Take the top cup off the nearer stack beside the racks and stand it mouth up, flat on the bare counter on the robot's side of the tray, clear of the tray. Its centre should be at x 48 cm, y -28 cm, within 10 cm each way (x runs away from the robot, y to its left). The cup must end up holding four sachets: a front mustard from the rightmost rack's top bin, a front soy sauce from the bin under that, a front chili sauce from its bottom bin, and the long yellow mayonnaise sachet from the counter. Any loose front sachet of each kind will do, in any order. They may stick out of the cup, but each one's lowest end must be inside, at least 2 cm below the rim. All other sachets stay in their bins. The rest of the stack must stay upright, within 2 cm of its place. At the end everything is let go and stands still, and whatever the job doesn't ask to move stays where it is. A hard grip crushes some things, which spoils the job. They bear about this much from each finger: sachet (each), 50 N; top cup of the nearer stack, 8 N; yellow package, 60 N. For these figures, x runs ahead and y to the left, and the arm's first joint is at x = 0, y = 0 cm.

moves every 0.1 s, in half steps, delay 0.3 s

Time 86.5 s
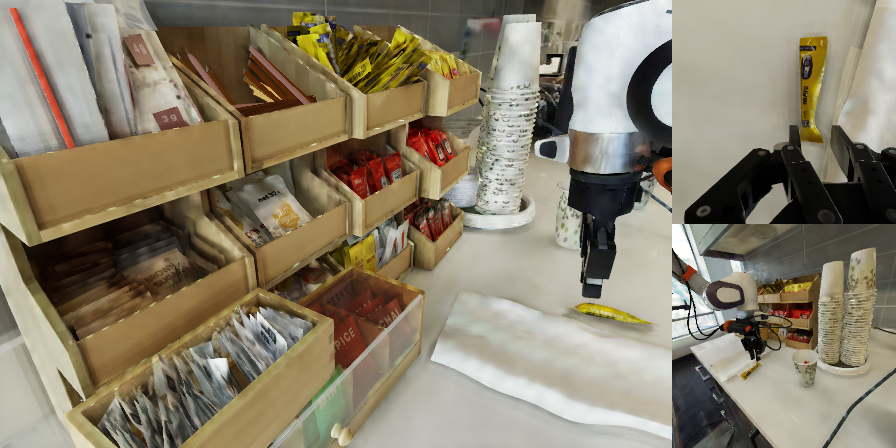C525 R584582371509600496459500409033e643449301

R508530503502496504500
R510528503502496504500
R510528503504496504500
R510526503504496504500
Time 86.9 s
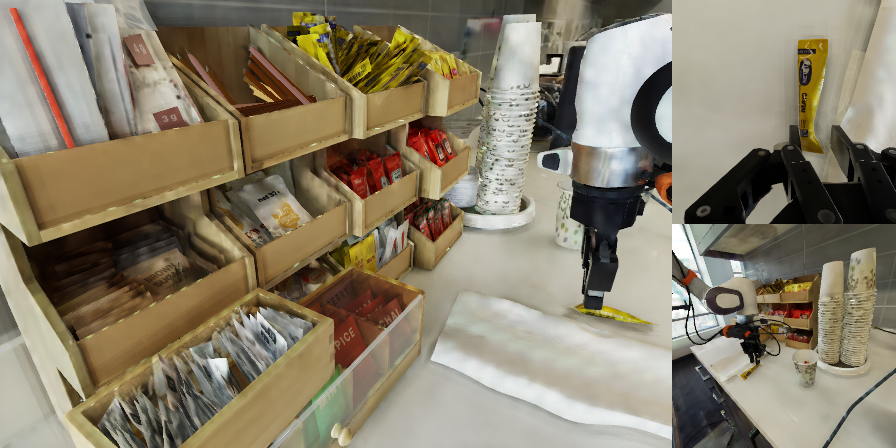C525 R584586370508600496459499409033e642449302

R512524503
R512520503
R510516503
R510512503
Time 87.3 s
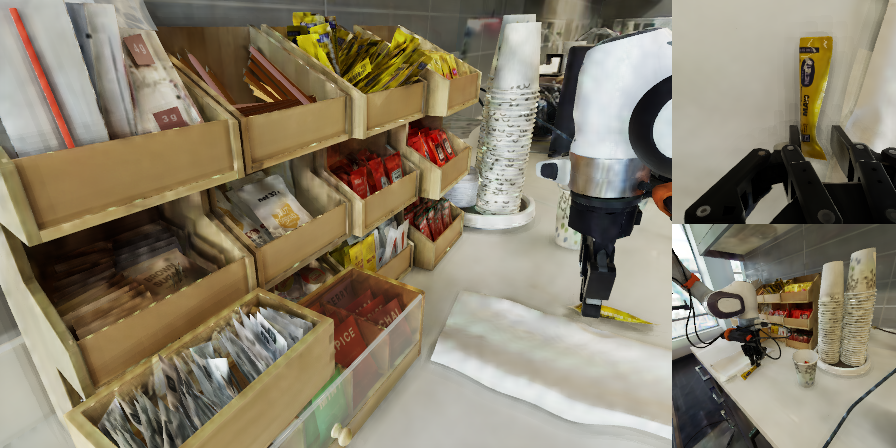C525 R584589370508600496460499408033e641450304

R510508503504498504470
R510506503504498504470
R510506503504498502472
R510504501502498502483
